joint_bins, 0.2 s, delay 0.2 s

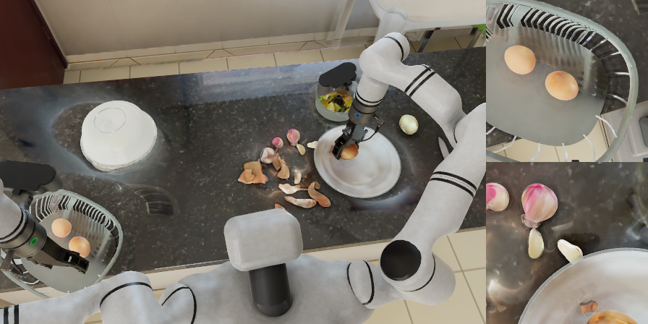R joints 74 50 -133 -70 -74 -98 186, 366 -267 54, 0 0 -100, 45 -89 0, 53. L joints 24 -22 26 104 49 122 -191, 119 376 155, 0 0 -100, -27 -96 0, 62. Camera -137 69 883, 52 -7 -85, -13 -99 0

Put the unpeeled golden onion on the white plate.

125 130 136 128 123 124 129 51 128 128 128 128 128 128 128 255
